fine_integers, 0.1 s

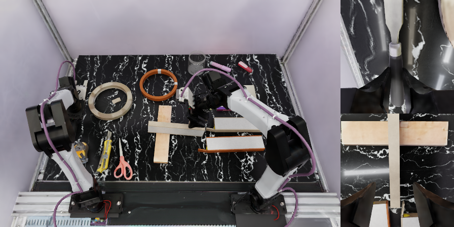R 299 -54 136, 2 70 -71, 100 -3 -1, 60. L 362 460 23, 27 25 -93, -1 -96 -26, 19. Camera -174 7 949, 52 2 -85, 1 -100 -2
29874,-5384,13616,-18002,-17347,-7290,5955,36162,45951,2305,-28523,724,-3953,1938

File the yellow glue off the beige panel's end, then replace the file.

29890,-5375,13623,-17998,-17349,-7300,6000,36073,46341,2608,-28244,633,-3896,0
